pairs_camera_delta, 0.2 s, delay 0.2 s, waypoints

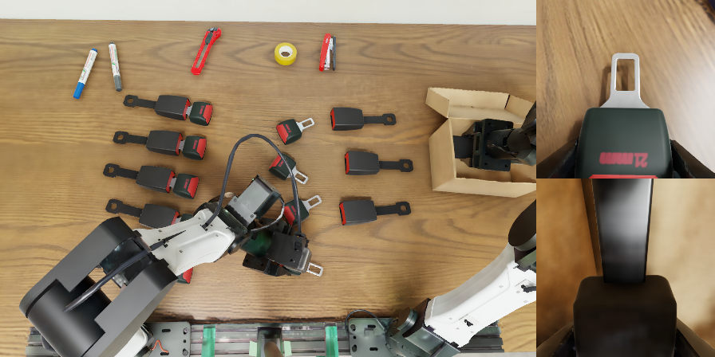R 445 -68 829, -16 -1 99, -9 100 0, 49. L 45 167 759, 63 48 61, -35 88 -33, 51. Camera 788, 3 -33 -94

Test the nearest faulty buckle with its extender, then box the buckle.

R: position x=-9 y=+7 z=+6 rotation rx=-1.4 ry=-0.7 rz=+0.0 grip=-43 | L: position x=+0 y=+0 z=+0 rotation rx=+0.2 ry=-0.1 rz=+0.2 grip=-41
